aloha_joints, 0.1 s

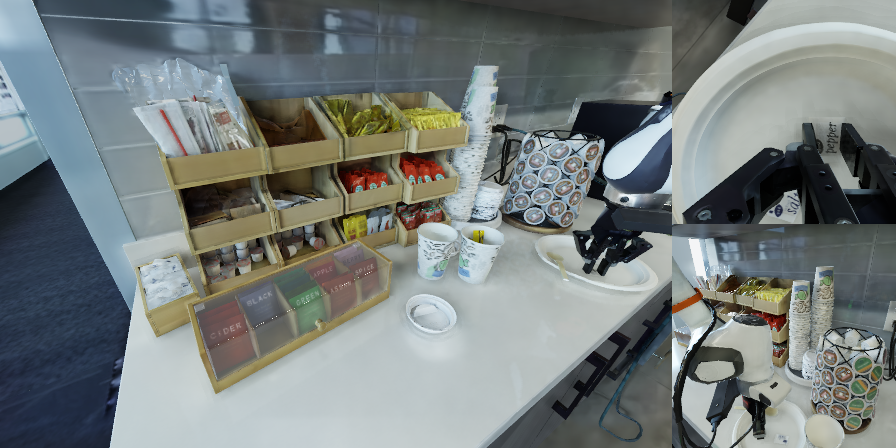R joints -23 10 -20 -148 13 157 8, 311 -307 15, 0 2 -100, 89 46 1, 25. Camera 378 476 418, 63 -62 -47, -71 -71 -2
[-0.396, 0.182, -0.353, -2.586, 0.227, 2.744, 0.136, 0.28]

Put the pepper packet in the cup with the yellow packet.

[-0.396, 0.175, -0.352, -2.596, 0.223, 2.749, 0.141, 0.00]
